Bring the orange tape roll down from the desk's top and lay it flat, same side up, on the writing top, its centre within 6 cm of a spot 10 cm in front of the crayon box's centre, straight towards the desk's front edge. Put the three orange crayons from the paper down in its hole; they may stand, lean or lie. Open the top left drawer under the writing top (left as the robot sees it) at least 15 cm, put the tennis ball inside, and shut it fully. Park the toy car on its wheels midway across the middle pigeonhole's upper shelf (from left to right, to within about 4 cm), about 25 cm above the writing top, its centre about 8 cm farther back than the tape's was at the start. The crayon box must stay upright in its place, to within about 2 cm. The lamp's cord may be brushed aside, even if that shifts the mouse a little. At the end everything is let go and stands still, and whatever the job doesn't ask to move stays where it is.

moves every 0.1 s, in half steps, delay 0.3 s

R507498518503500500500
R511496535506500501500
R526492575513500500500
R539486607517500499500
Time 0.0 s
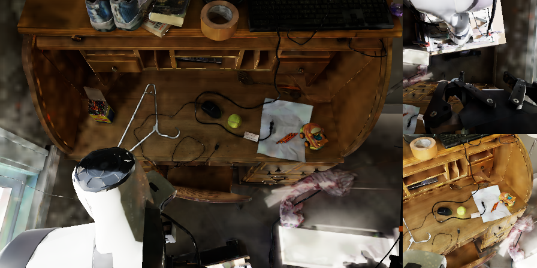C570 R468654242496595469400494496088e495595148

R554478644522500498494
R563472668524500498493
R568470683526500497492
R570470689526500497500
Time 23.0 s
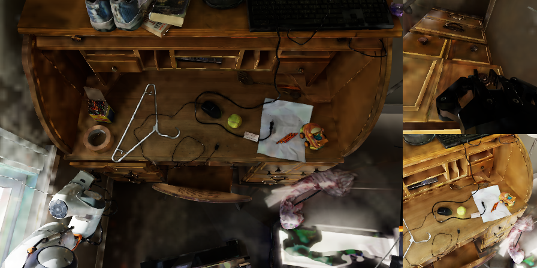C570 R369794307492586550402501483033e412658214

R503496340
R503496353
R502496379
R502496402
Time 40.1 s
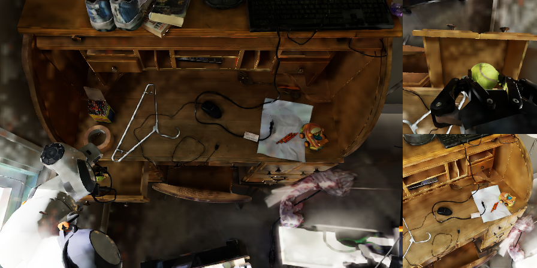C570 R392757301500600500400500498058e443614227

R504484486
R505484488
R508486488
R511488488
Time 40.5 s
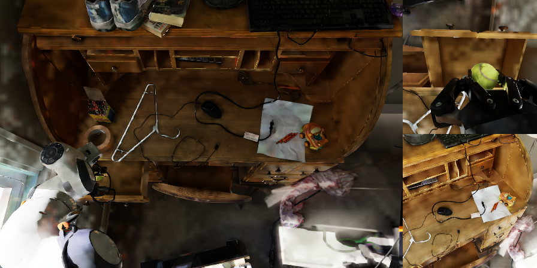C570 R392757301499600501400499499058e443614227

R512494490
R511496491
R506500495
R503502497
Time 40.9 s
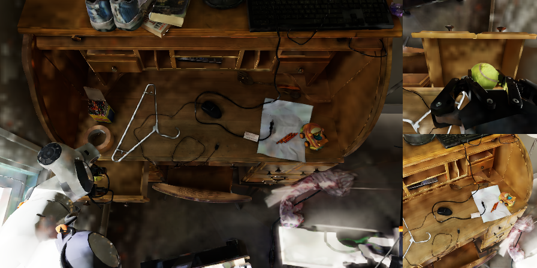C570 R391755301499600501400499500058e443613226

hold
hold
hold
R498500504
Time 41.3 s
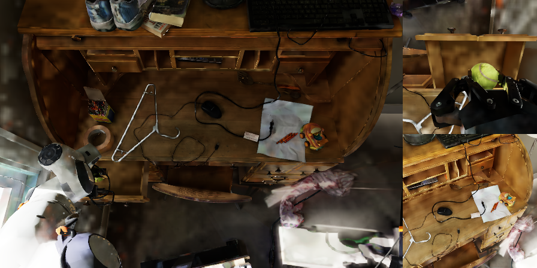C570 R393755299500600500400500501058e444612226

R498500504
R498500504
R498500504
R498500504
R498500504
R498500504
R498500504
R498518504
R498534504
R498572504
R498606504
R495634507
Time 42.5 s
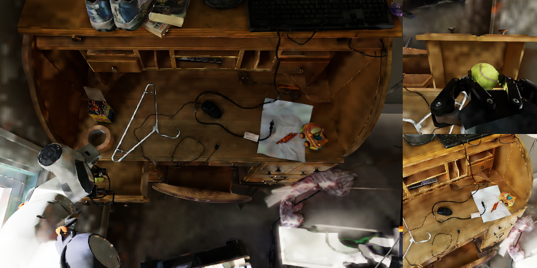C570 R393755299500600500400500500058e443613226

R490650510
R487654513
R486652514
R483632514499502506490
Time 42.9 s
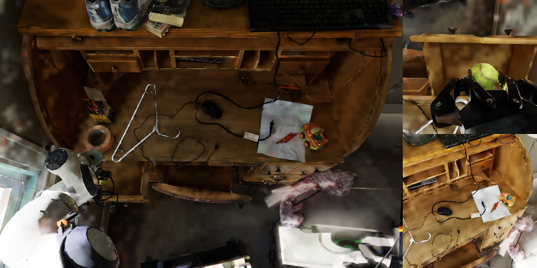C570 R394766298502600500400502500058e440618229

R483616514498502507490
R483592514499502508490
R482576512499500508490
R483562511501500507490
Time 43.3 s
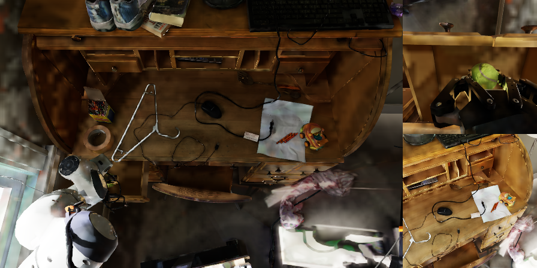C570 R395785298503600500400503500058e435631235

R485556510501502507490
R485544507501502507490
R488534505501502507490
R491526505498502507523
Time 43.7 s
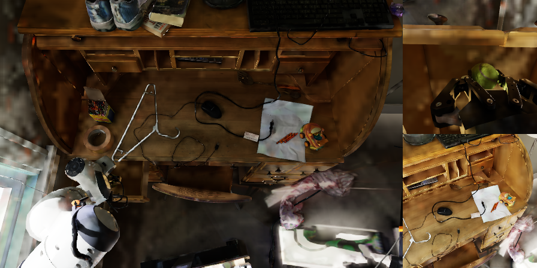C570 R394794299503600500400503499058e433638238

R491520505498502507523
R493518504498502507523
R491518502498502507516
R494518499499502506508
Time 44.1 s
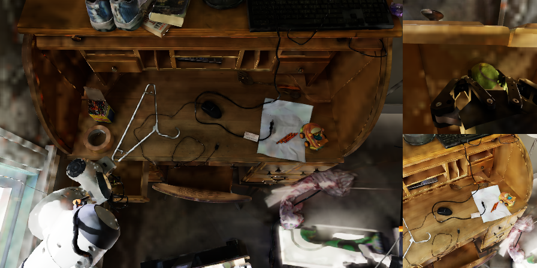C570 R394796299503600500400503499061e432641239

R496516501
R498510501
R498504501
hold
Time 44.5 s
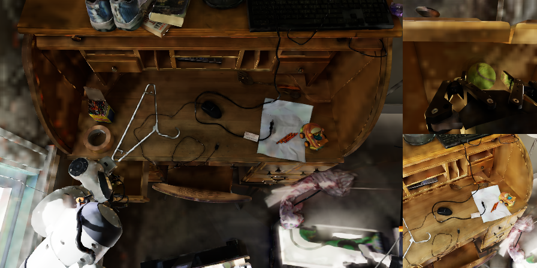C570 R393797300500600500400500500081e433642240

R500496500
R500496500
R502496499
R502496499
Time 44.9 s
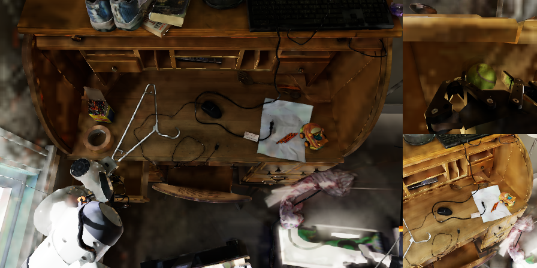C570 R393799300500600500400500501081e433643241

R502496499
R502496499
R502496499
R502496499
R502496499
R502496499
R502496499
R502496499
R502496499
R503496497
R503498497
R503498497
R505498496
R505498496
R505500496
R503500497
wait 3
R499482498
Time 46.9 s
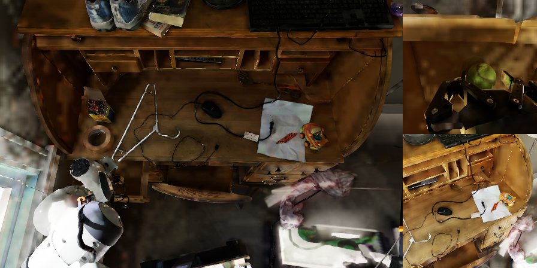C570 R393798300500600500400500501081e433642240

R499466498502500499500
R497428497504500499500
R498396494507498499500
R497360490512500498500
R498334481512500498500
R495348460516500497488
R495372437516500497488
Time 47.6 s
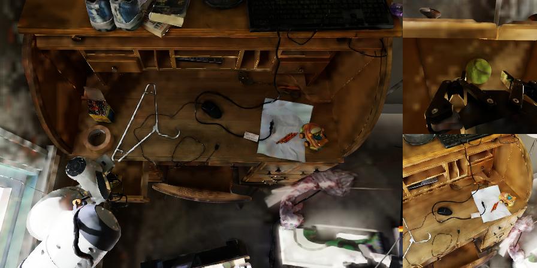C570 R392790301499600503400499500081e434636237

R485420393523496497460
R476456364532494497466
R469490349538492499460
R466508349541492500460
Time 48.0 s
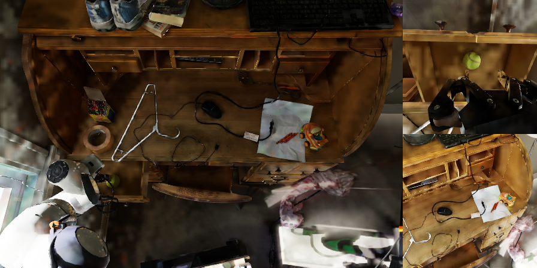C570 R389768297498599511400499499068e435621225

R474540390540492501460
R479568434538494502460
R486596493537496503469
R490616535535498502478
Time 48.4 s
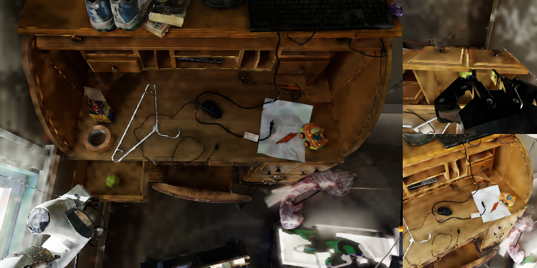C570 R385766274498596527400500495036e428616205

R487598575533498502487
R479576600528498503500
R468546622525498505500
R465526630521498506500
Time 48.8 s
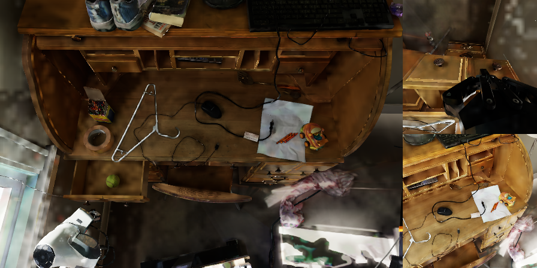C570 R386776267498591540400501493002e418626191

R465518633518498506500
R468514643518496506500
R469512650519494505500
R468512653519492505500
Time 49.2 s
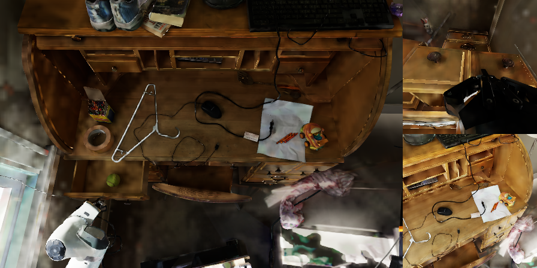C570 R387782280498587550400502493000e411639192

R468512646518492503500
R467512639518492503500
R467512618515490503500
R467512598513490503500
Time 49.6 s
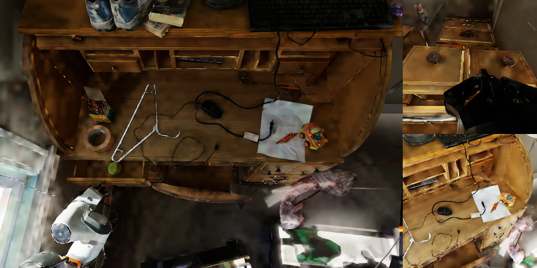C570 R387782296498583555400501495000e410646199

R468512581508490501500
R468512571507490499500
R468512565506490501500
R467512564506490501500
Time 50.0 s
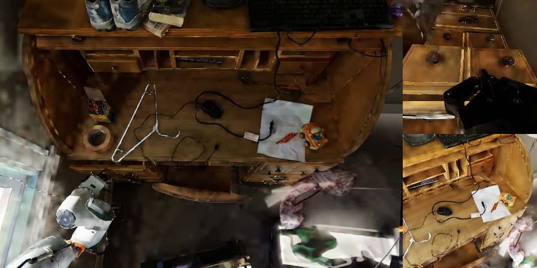C570 R387782310497580559400500496000e410651206

R469512560503492500500
R469512560503492500500
R470514548502492499500
R471514537502492499500
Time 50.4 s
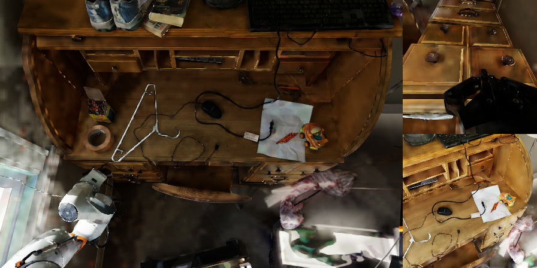C570 R386782316497579561400500495000e411653209

R470514527502492499500
R472514526502492499500
R472514526502492499500
R472514526502492499500
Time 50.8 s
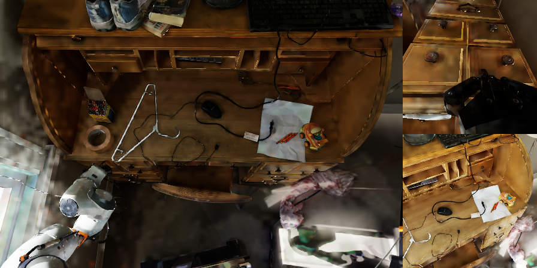C570 R386782320497579561400500495000e412654212

R472514526502492499500
R472514526502492499500
R475506510502492499500
R479498497502492499500
R486480465502492499500
R494464433502492499500
R504438417497494500500
R514418413490498500500
R523378440480502501500
R532346466472506500500
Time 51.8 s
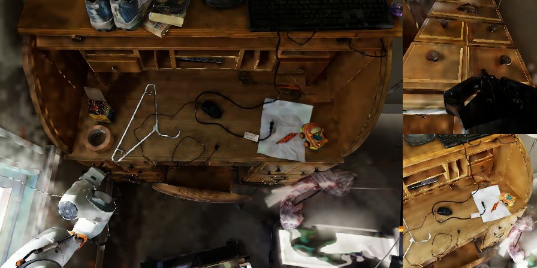C570 R386780317496579562400501493000e412651209

R537322485463506499500
R536308491457504499500
R546316496457504502500
R554326499460504502500
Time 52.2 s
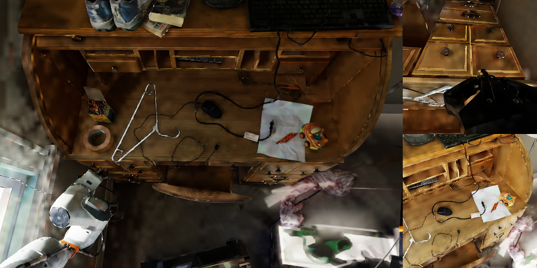C570 R390765310498582558400501496000e417634205

R577358512467506504514
R594386523474508503506
R620420541481512502508
R637444553486514501500
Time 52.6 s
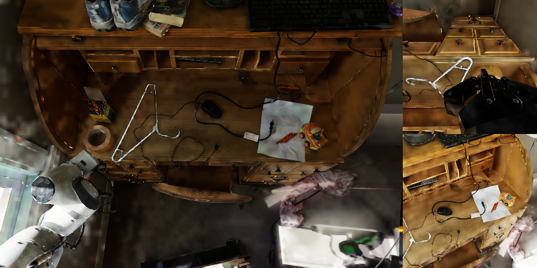C570 R398739313502591541400500503002e436609208

R649458564488514502510
R651464570490516500506
R649462574491516502511
R645460575491516502506
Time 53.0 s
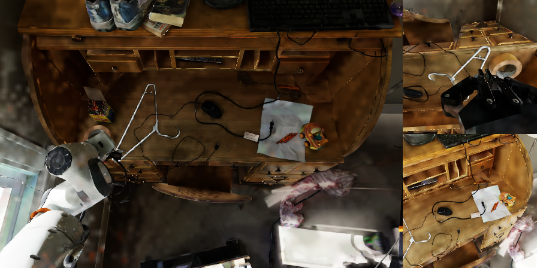C570 R418728319503595531401499512013e452599211

R642460577493518504510
R641460583493518504506
R641464583493518504512
R641468580493518504507
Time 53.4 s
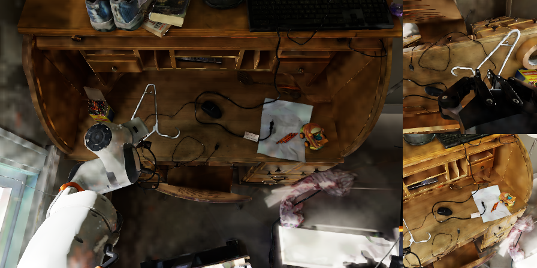C570 R444725328506596526402500522024e461597216

R643478576494518502512
R645486575496520501506
R649498571494520499508
R653506569493520498500
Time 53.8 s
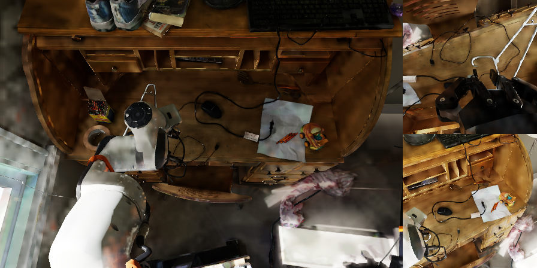C570 R469720336506598521406498533037e467597221

R656516566493520498500
R657520562495520497500
R661528557496522498500
R661534551496522498500
